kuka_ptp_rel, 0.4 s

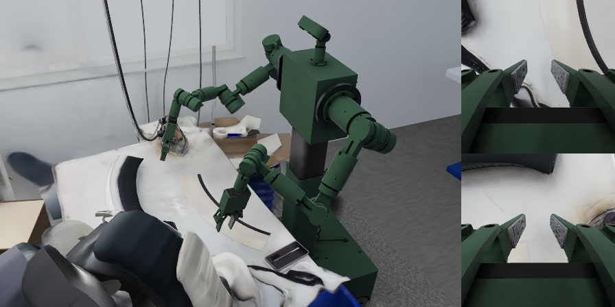R joints 157 -101 47 47 21 -99 -127, 614 -285 107, 25 -15 -96, -30 -95 7, 44. L joints -122 -80 126 -104 -33 106 38, 500 272 103, 16 -24 -96, -98 -11 -14, 43. Camera 906 1477 1316, -28 -78 -56, -94 34 0

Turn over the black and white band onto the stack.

R: PTP_REL {A1 2.64, A2 -3.63, A3 3.30, A4 -9.76, A5 8.13, A6 -1.72, A7 -5.61}
R: GRIP(45.3)
L: PTP_REL {A1 3.10, A2 9.75, A3 -2.98, A4 -0.41, A5 -19.28, A6 3.28, A7 31.80}
L: GRIP(44.6)
